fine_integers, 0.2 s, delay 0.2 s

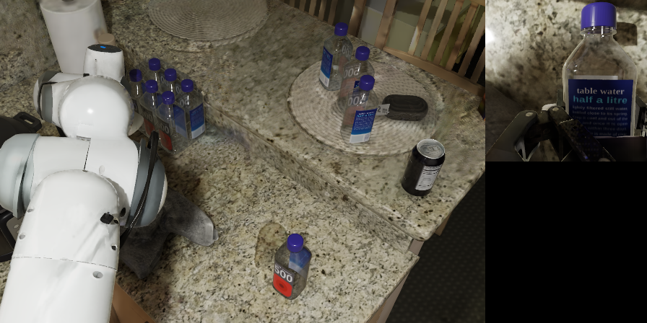R 538 454 25, -31 4 -95, 52 84 -13, 61. Camera 4 -232 985, 59 32 -74, 48 -88 0
53771,45446,2507,-8004,-27170,738,6128

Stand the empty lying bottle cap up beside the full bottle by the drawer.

54698,45367,5471,-7999,-27142,832,2151
